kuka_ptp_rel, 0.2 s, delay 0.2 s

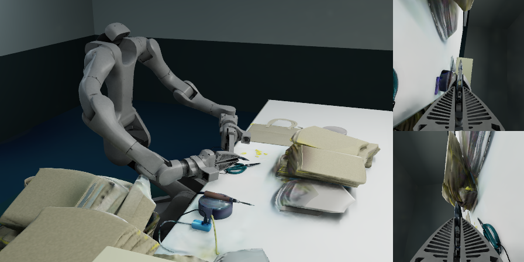R joints -37 -66 -84 -68 147 -43 41, 602 -180 111, 60 80 -6, -14 2 -99, 10. L joints 55 19 34 -61 -119 55 -3, 574 -150 114, 30 -95 -8, 14 -4 99, 14. Camera 998 -1730 808, -32 88 -34, 94 34 0

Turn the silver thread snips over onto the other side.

R: PTP_REL {A1 0.00, A2 -0.09, A3 0.05, A4 -0.29, A5 0.02, A6 0.13, A7 -0.05}
R: GRIP(5.7)
L: PTP_REL {A1 0.00, A2 0.01, A3 0.07, A4 0.10, A5 0.08, A6 0.01, A7 -0.30}
L: GRIP(8.0)
